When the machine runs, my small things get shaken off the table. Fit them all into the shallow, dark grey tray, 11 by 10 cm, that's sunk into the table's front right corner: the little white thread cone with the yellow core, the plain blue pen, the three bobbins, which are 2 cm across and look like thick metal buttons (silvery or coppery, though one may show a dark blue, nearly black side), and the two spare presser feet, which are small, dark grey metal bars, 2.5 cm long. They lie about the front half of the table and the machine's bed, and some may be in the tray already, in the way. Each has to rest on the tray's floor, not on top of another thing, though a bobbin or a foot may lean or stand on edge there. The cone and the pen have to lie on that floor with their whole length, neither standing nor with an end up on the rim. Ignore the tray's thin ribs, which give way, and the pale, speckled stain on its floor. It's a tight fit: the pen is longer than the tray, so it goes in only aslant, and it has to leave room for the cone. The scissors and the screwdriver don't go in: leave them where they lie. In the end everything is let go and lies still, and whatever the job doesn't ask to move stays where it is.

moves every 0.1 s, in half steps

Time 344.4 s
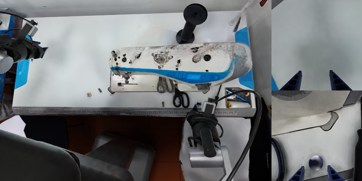C580 R559707267513572568598500481033e546627160 L377685337510584553583523448040e343625243

R502514511
R503512509
R503506506
R501504501500498500467
R500502500500498500467
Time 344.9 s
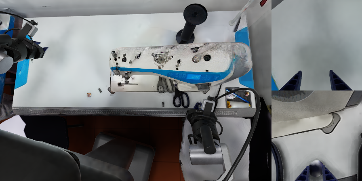C580 R559709268513572568598500482019e546628162 L377685337510584553583523448040e343625243

R501502499500500500482
R501502499500500500482
R501502499500500500482
R500490497
R499478496
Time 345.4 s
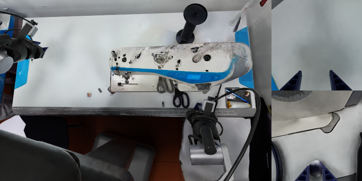C580 R559709268512572568598500482019e546627162 L377685337510584553583523448040e343625243

R500480497
R499482493
R498478486
R496474484
R496476484
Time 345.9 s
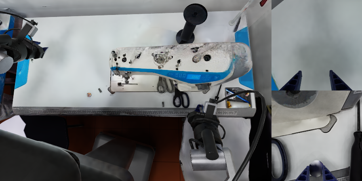C580 R558703265513572568598500482019e547624159 L377685337510584553583523448040e343625243

R497486491
R499494499
hold
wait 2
R513496505500500497490e500502503
R543490514499502490490e500510511
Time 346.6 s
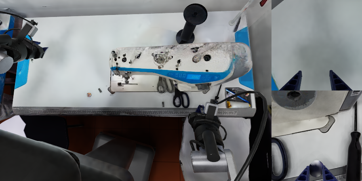C580 R559701265513572568598499482019e547623158 L377685337510584553583523448040e343625243

R583482527501506480490e499522523
R618470535500508473490e497532532
R640462533497512470490e496538545
R655456528495516472490e495542554
R654458515492518477490e494544563
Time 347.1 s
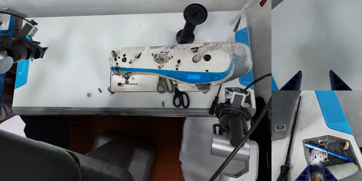C580 R594693272537569563593473474019e546632169 L377685337510584553583523448040e343625243

R643464501492520486490e490544572
R619478490490520495490e489540576
R587498485488516505490e487536583
R550518489490510515490e486530584
R513536493493506525490e483524581
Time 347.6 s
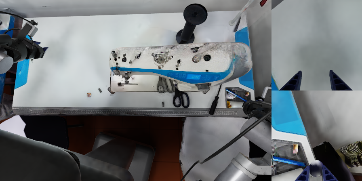C580 R617692269542576550590471467019e543641189 L377685337510584553583523448040e343625243

R481546506496498531490e480518579
R457550518500492533490e480512573
R441544528503490533490e482508563
R437536529503490527490e484504550
R448524529505490520490e487502539
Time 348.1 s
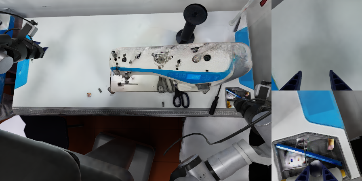C580 R605703274517584552597496476019e538644204 L377685337510584553583523448040e343625243

R465516519504492513490e492500524
R487506509503498506490e498500510
R496502504
hold
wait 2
R496512501
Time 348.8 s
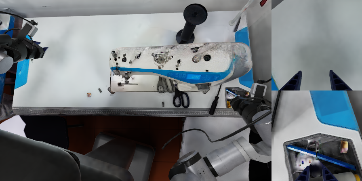C580 R602704275512584553597500478019e537644207 L377685337510584553583523448040e343625243

R496524501
R496528498
R497522497
R499520499
R499514499
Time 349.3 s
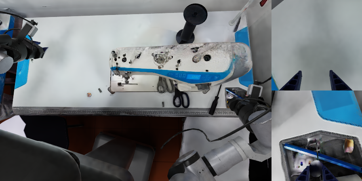C580 R601709275512584554597500477019e537644207 L377685337510584553583523448040e343625243

R499510499e509498486
R500504500500500500514e509498486
R502504493496500498507
hold
hold
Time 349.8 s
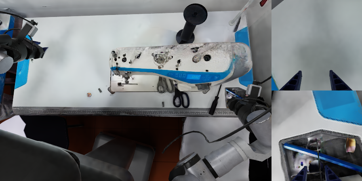C580 R601710275513584553597500477026e538644206 L377685337510584553583523448040e343625243

hold
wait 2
R499488499
R500476497
R501482499
R502482496
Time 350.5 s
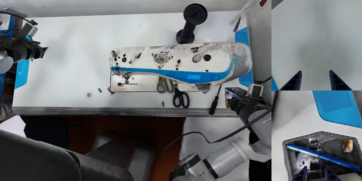C580 R601707275513584553597500477026e538644205 L377685337510584553583523448040e343625243

R499478493
R500472492
R500474492
R502486496
R501496499
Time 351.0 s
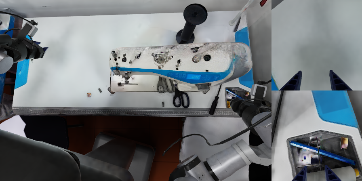C580 R601702274513584553597499478026e538644203 L377685337510584553583523448040e343625243

hold
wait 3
R504500496499500499500e502500496
R513496482495500491500e502502482
R522490468491498478500e498504463
R525484460487496471500e496504446
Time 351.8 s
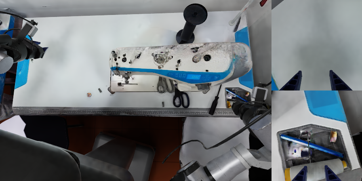C580 R604700269521585549597489478026e537645198 L377685337510584553583523448040e343625243

R517478460486494467500e497502435
R500474467487490463500e493498422
R470476476490482466500e489494415
R441478487493476471500e488488413
R414484493497476476500e488482413
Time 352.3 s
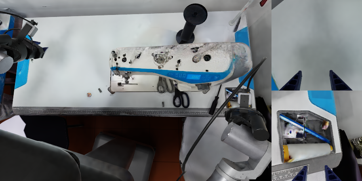C580 R598694262540579546591459491026e535643178 L377685337510584553583523448040e343625243

R391490498501474483500e485478416
R374496497502472493500e483474423
R373496496503474500500e485474434
R384496493504478504500e485474446
R410494494505486506500e489478459
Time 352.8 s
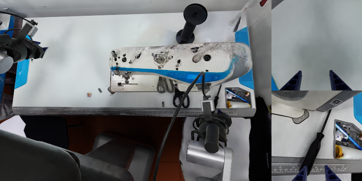C580 R568692260532577556590457508026e532637161 L377685337510584553583523448040e343625243

R446496495504492504500e494486476
R477498499e496494490
R494500500
hold
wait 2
R445522502502502514500e484508501
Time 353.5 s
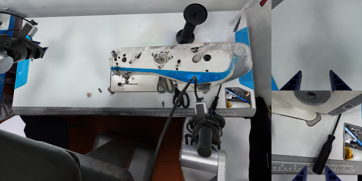C580 R562693260528577557591459509026e530636158 L377685337510584553583523448040e343625243

R320556509505508550500e449524501
R224560511504510575500e423534503
R265530509502508564500e435524503
R395506505502502528500e472510502
R482500501
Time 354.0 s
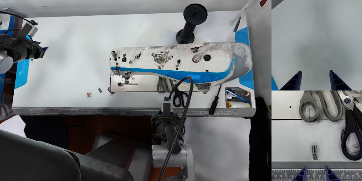C580 R518701262498581559600500502026e518641158 L377685337510584553583523448040e343625243

R500500500
hold
hold
R498510507
R497520514
R495520515
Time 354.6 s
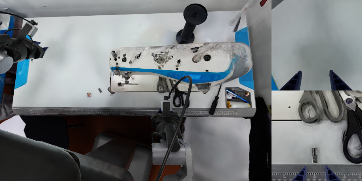C580 R518704263499581559600500502026e518642160 L377685337510584553583523448040e343625243

R497520514
R498522515
R497520514
R498516513
R498516513e512504513
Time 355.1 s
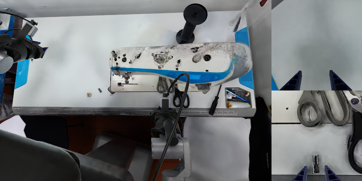C580 R517708267498581559600500502026e517644163 L377685337510584553583523448040e343625243

R500512508e514502512
R500506506
R500502503500500500474
R500502500500500500474
R500502500500500500489
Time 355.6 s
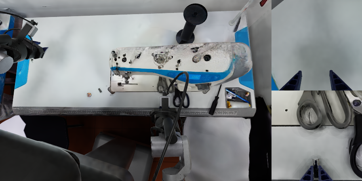C580 R517709268498581559600500503009e519644164 L377685337510584553583523448040e343625243

R500502500500500500492
R500502500499500499492
R500502500499500499492
R500490497
R500478494
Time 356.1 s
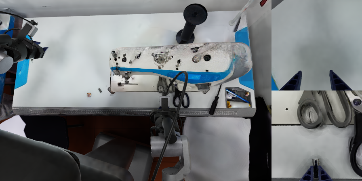C580 R517709267499581558600500503009e519644164 L377685337510584553583523448040e343625243

R501480499
R502480496
R500476489
R500470489
R502474490
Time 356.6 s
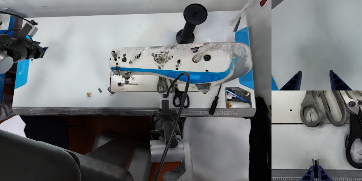C580 R517703265499581558600500503009e519643162 L377685337510584553583523448040e343625243

R502484496
R501494499
hold
R501496501
R501496504
R503496503
R501498501
hold
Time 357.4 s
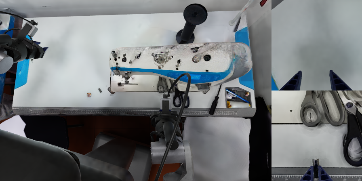C580 R517702264499581559600499503008e520642161 L377685337510584553583523448040e343625243

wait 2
R518498505501502499492e504500502
R566492515506510492492e511500503
R628484526511518482492e520498506
R676468527514524476492e527498511
R702450523516528474492e532496511
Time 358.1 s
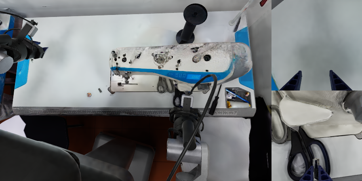C580 R546696270518574565598487488008e524642162 L377685337510584553583523448040e343625243

R706434513518530472492e532494511
R688430502518528475492e528494509
R650436497515522481492e521494508
R592458493508514488492e514496506
R535482497503506494492e506498503
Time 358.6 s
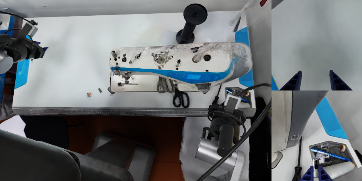C580 R582682270542561567591474468008e529641164 L377685337510584553583523448040e343625243

R507496499
hold
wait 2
R506506500e503500503
R521516502496502501492e508504514
R538530506493504504492e516508529
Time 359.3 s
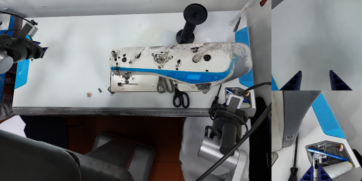C580 R586684271542562566591474467008e531641166 L377685337510584553583523448040e343625243

R554536508493508507492e523510542
R563544509491510508492e526510552
R569548512491510511492e530508562
R567548514490512515492e533504568
R563546515491514517492e533500573
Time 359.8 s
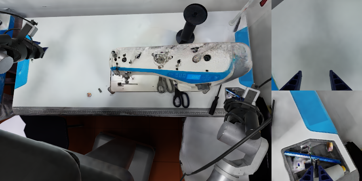C580 R602695274541572557590480460009e538643181 L377685337510584553583523448040e343625243

R553540522494512520492e530496573
R542536521495510521492e529492572
R532528525498510521492e526488566
R519524523499508520492e521488557
R509518522501506518492e515488549
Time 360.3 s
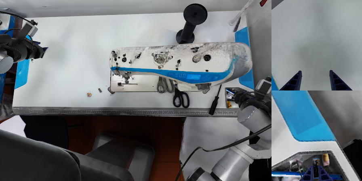C580 R610703280532580552588495454009e544641197 L377685337510584553583523448040e343625243

R505514517501504516492e511490536
R502506511500502508492e508492523
R500502503e503498509
hold
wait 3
R499514501
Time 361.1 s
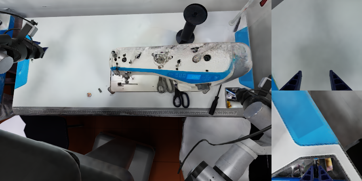C580 R611705281528581551588500452009e546639202 L377685337510584553583523448040e343625243

R496526501
R496524501
R496522501
R499524501
R497524500
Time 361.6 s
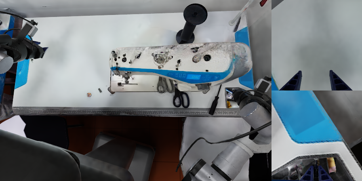C580 R610710281528581551588500452009e545640203 L377685337510584553583523448040e343625243

R499516501
R497510503
R497506503
R497504503500498500514
R499502501500500500507
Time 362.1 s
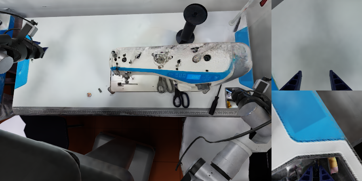C580 R610713281528581551588500452014e545640204 L377685337510584553583523448040e343625243

R499500501
hold
hold
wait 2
R500488500
R500476500
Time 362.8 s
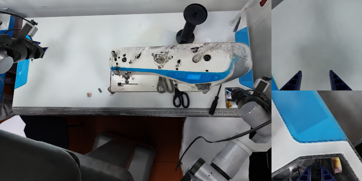C580 R609711282528581551588500452016e545640203 L377685337510584553583523448040e343625243

R503472497
R503472492501500499508
R502472490501500499508
R502472490500500500505
R500470492
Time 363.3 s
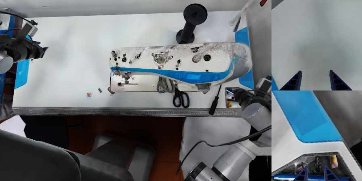C580 R609704281527581552588501453023e545640200 L377685337510584553583523448040e343625243

R502474490
R502486493
R504496496
R504500496
R503500497
R503500497
R503500497
R503500497
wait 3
R499498496499500499500e499500493
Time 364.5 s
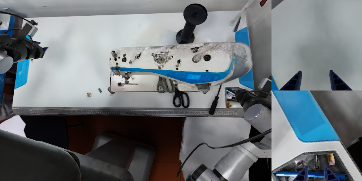C580 R609702280528581552588500452023e545640198 L377685337510584553583523448040e343625243

R493492487499494496500e499502476
R480484478499486493500e500500456
R464480468499482493500e499498438
R446480463497476494500e500492426
R425482458493470496500e497486421
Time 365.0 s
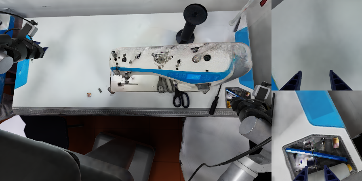C580 R600697272523581554594495466023e545639185 L377685337510584553583523448040e343625243

R404488456492466497500e496482419
R390492455493466501500e494478421
R386496454491468505500e493474428
R393496455491470505500e494474440
R412496464494476505500e493478454
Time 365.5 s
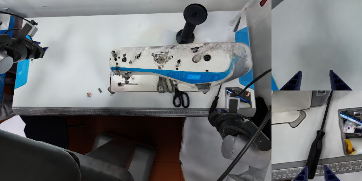C580 R573696261506585552600497493023e544633167 L377685337510584553583523448040e343625243

R443498477496486504500e495486472
R476500492499494501500e498494489
R492500500
hold
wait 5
R472504505501496504500e494504500
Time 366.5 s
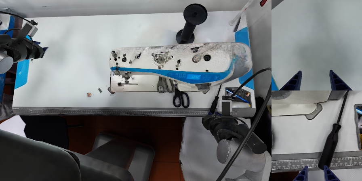C580 R567696259502586552600498498023e542632164 L377685337510584553583523448040e343625243

R393514515501484516500e482516501
R295516521502468531500e466530504
R219496518506456544500e452538507
R186460509510450548500e442540508
R188426490514448547500e439538511
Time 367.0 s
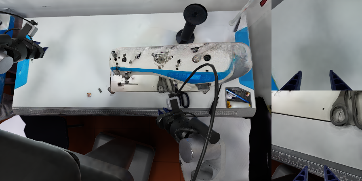C580 R505693261457576548590530532023e533639165 L377685337510584553583523448040e343625243

R226402476517452544500e444532511
R293402469514462536500e454524510
R378432477509478522500e471516507
R454470491504492510500e488506505
R493494498
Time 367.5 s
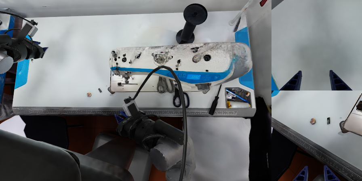C580 R467676256431559541571545554023e524644167 L377685337510584553583523448040e343625243

hold
hold
hold
R497506503499500499500e500504508
R485516511493500498500e498512524
R467528520487500498500e497520547
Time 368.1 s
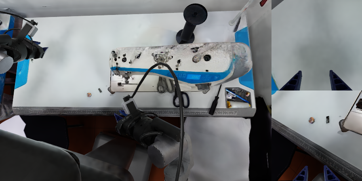C580 R465679258432562539572546552023e523646171 L377685337510584553583523448040e343625243

R451538527485500495500e494526563
R437546529483500491500e492526579
R431552532485498484500e488524593
R428554531487496477500e484520603
R431552532493498471500e481512608
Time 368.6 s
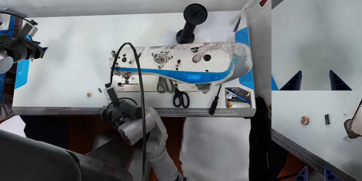C580 R452691265441574531578543545023e521652190 L377685337510584553583523448040e343625243

R441548533500498467500e481502605
R456542535507498463500e478494603
R470534541514500462500e475488594
R480522543520500465500e477484581
R487512542521502472500e481484564
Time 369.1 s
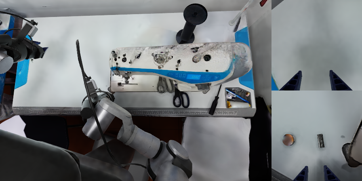C580 R442701277470586541589510544023e514650216 L377685337510584553583523448040e343625243

R493504534519502479500e486486546
R498502521513500488500e493490528
R500502508504498496500e500496511
hold
hold
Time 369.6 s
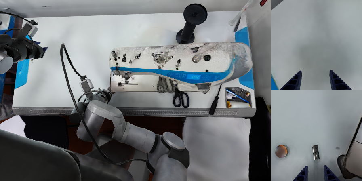C580 R441701281476585547590500544023e513648222 L377685337510584553583523448040e343625243

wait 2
R498510507
R494520511
R494520508
R495520510e502490523
R494520511e503488527
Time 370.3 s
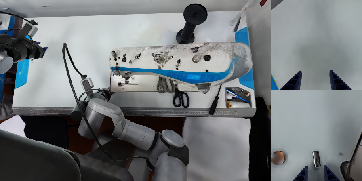C580 R440705283476585547590501544023e512647224 L377685337510584553583523448040e343625243

R497518511
R496516507
R493514507
R494510505e502490520
R497506503e505488523
